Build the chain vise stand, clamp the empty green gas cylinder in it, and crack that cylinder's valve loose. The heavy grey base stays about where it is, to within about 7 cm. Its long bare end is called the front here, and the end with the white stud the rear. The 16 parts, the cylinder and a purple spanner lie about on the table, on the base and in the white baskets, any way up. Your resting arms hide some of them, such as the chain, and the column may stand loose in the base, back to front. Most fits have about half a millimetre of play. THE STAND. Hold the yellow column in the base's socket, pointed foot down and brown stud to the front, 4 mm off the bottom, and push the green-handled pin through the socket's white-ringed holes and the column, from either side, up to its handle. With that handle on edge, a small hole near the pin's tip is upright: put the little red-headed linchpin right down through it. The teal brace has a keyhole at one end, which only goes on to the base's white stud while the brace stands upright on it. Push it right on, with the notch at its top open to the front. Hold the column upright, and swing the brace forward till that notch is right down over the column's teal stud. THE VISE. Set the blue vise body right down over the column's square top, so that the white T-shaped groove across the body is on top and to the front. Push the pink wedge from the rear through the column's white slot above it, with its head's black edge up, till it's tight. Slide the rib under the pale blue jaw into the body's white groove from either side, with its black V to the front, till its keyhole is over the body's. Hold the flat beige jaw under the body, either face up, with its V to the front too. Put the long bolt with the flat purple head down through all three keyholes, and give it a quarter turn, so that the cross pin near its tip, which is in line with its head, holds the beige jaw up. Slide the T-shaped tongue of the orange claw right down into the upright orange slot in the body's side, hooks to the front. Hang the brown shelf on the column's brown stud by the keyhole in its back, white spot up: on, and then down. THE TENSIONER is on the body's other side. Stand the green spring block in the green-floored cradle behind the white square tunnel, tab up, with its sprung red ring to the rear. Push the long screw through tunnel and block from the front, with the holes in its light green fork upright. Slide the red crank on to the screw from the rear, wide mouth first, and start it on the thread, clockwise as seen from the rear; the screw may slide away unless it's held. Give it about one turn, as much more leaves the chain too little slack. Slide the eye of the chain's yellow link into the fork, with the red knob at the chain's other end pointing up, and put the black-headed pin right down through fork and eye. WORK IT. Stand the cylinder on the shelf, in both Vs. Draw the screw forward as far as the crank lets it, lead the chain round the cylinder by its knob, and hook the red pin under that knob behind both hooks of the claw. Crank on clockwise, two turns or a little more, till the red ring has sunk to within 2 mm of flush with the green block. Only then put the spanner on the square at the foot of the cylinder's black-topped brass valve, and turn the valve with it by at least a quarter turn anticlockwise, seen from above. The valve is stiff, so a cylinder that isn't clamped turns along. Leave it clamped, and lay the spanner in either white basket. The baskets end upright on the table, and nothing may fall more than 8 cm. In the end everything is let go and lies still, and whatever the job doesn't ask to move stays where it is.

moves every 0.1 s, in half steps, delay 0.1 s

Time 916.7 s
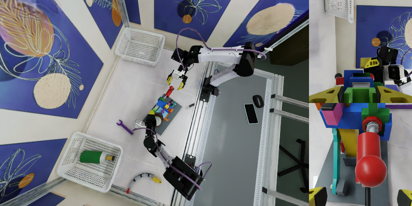C576 R527671314458544421414509551060 L494674278506501600497400501028

R477512494506504503500
R478514498508506501500
R481518495508504501500
R484514499508504501500
R482512501508506501500
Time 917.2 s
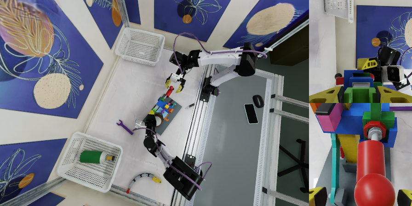C576 R524673310458543420414509550060 L494674278506501600497400501028

R482512501508506501500
R482516497508504501500
R482514499508504501500
R485512504508506501500
R487510508508506501500
